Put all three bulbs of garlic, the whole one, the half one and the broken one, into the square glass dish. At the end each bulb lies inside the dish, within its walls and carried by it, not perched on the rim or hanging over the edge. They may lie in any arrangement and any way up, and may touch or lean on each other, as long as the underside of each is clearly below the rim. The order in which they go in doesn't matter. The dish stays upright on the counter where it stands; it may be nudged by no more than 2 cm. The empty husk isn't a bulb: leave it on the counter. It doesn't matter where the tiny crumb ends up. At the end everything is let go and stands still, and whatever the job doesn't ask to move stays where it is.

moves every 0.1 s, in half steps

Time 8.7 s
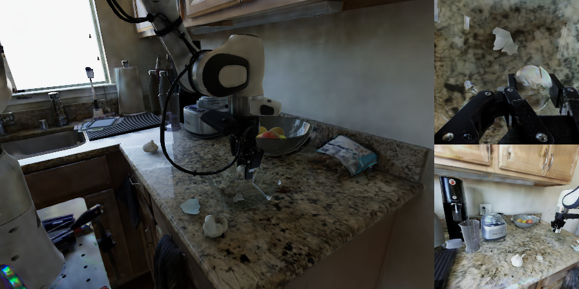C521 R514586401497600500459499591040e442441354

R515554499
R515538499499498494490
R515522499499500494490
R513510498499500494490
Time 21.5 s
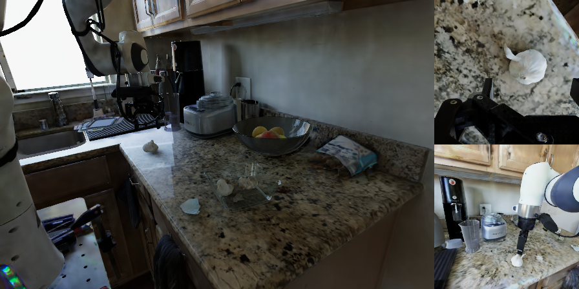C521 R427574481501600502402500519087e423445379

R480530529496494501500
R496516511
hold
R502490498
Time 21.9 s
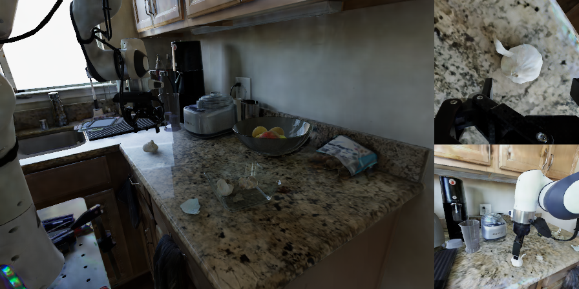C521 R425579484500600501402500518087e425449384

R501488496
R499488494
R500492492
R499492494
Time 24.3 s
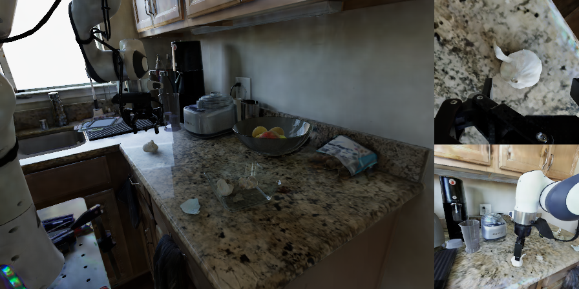C521 R425581482500600500401500517087e425449384

R511592508
R508588512
R506570513
R505554517
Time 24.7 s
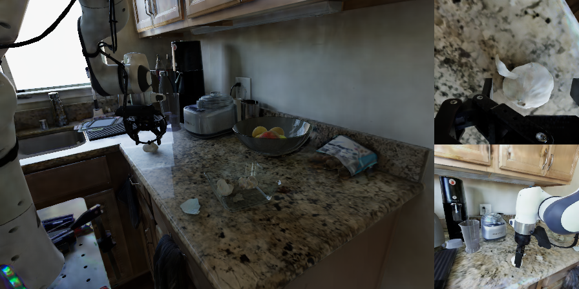C521 R425592481499600500401499516087e427453388

R504534519
R506522520
R506516520
R508514520
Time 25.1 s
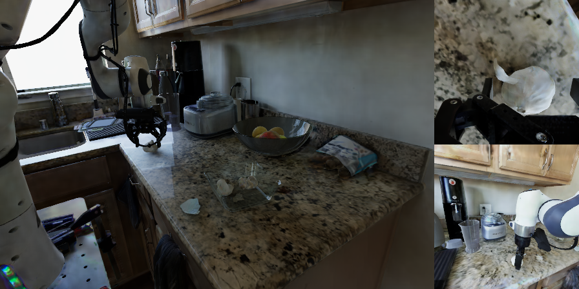C521 R425593481499600500401499516087e427455389

R508514520501504496460
R508514520501504496460
R505514517500502498460
R502514513500502500460
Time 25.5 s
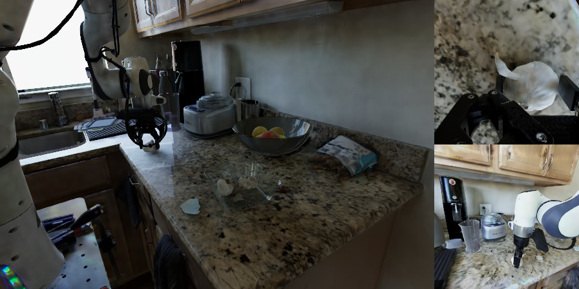C521 R426594483500600500401500517062e427456390

R502510509500502500460
R502508502500500500460
R500476500498500500460
R500444498498500502460
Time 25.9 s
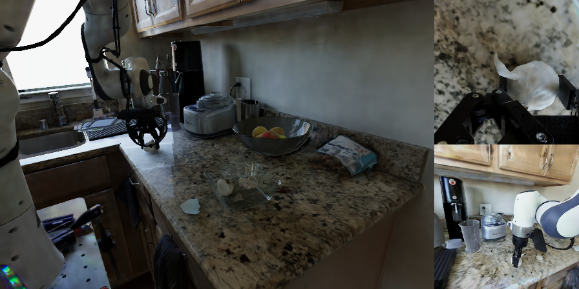C521 R426594484501600501402500517059e427456390

R514400482498494502490
R524358462498486502490
R553354417498476502490
R582366373498470502490
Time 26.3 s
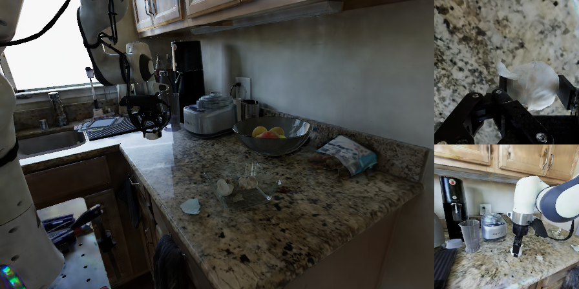C521 R432580484501600502401501512059e426450384

R602410332496468501490
R610448312496466501490
R609474305496466501490
R604484312498466502490
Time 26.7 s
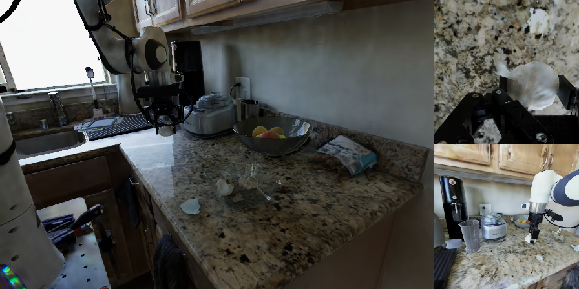C521 R451573463501600499400501498059e425440369

R601486318500464502490
R602484322502464500490
R605482325502464500490
R605480327504466499490
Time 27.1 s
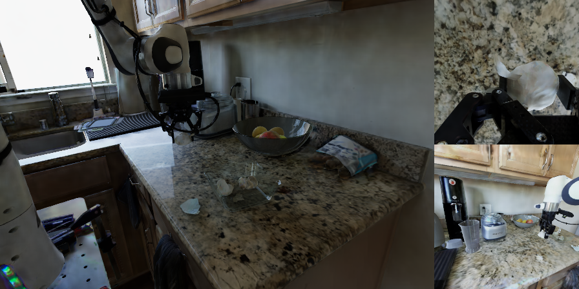C521 R469573440500600498402499482059e424436360

R604480331504466499490
R601482334504466499490
R601484336502466498490
R600486340502466500490
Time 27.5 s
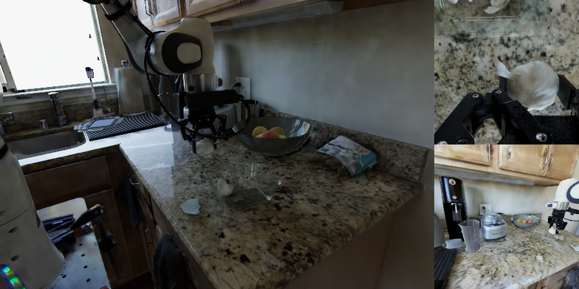C521 R488572417500600498406500467059e424433353

R600486344504466501490
R599486348504466501490
R586492362504468501490
R576498380504470501490
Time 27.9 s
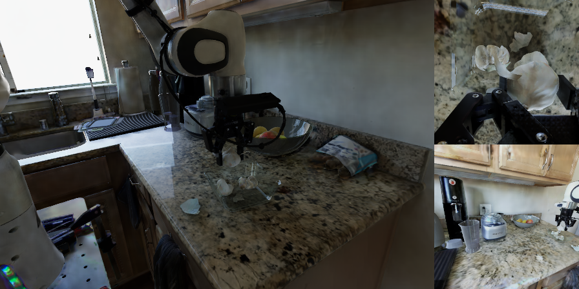C521 R506572395501600498411499454059e427433349

R551514418506476501490
R532528451506480501490
R514526480506486503490
R503518494506490503490
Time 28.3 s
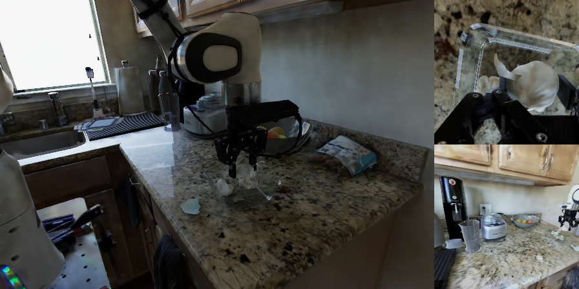C521 R511576386500600498415499447059e430434347

R500506500506494501490
R498498500506496501490
R496494497504496501490
R496492497504496501490
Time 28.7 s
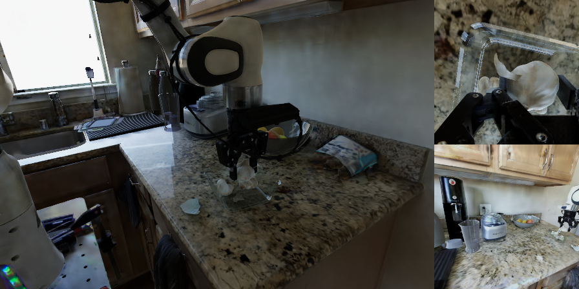C521 R512577386500600498416499446059e432435348

R496492497
R494492499
R494494499
R494494501
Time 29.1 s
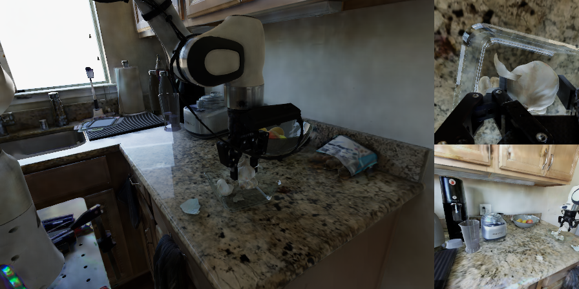C521 R512576386500600500416500445059e432435347

R494494501
R492496498
R493498497
R493500495
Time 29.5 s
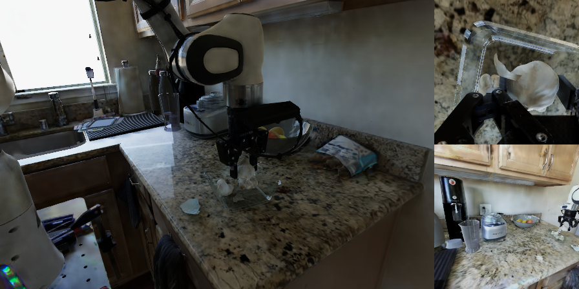C521 R512576386500600500416500445059e431435347

R495502495
R496502497
hold
hold
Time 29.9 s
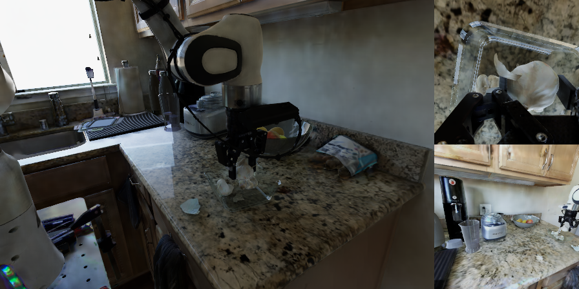C521 R511576386500600500416500445059e431434347

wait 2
R502520500
R502540500
R504564501
R504586503
R507590503
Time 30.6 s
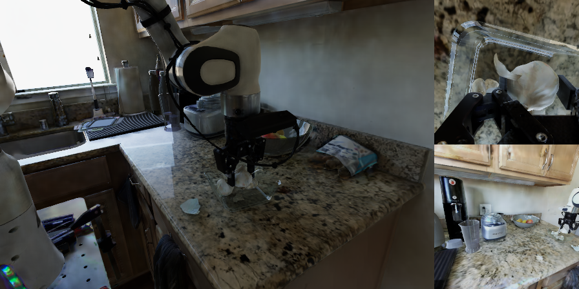C521 R510582386500600500416500445059e434436348

R508586502
R512568502
R514552503
R516534501
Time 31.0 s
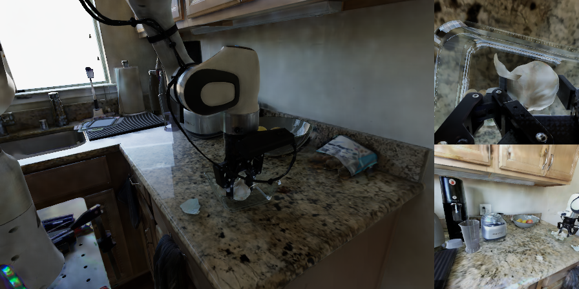C521 R509590386499600501416500445059e440439350

R518522501
R518516501
R518514501
R518514501498500498514
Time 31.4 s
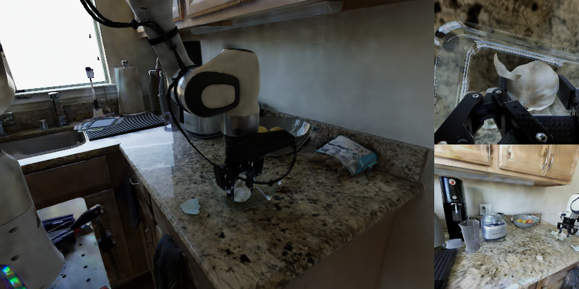C521 R510591386500600501417500445059e441440351

R516514501498502500512
R510512502498502500512
R506508503498500500506
R501480504
